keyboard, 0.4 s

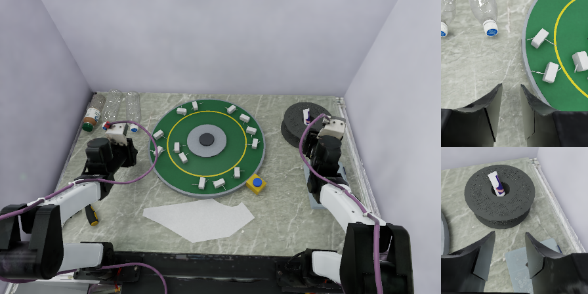R 330 712 483, 32 29 90, 95 -7 -31, 47. L -323 772 488, 11 45 89, 99 -3 -11, 29. Camera 867, 0 84 54, 100 0 0

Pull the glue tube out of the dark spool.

R> d6 r5 w39 k6 q6 j1 x1 L> d38 r20 s9 k2 e4 j1 x29
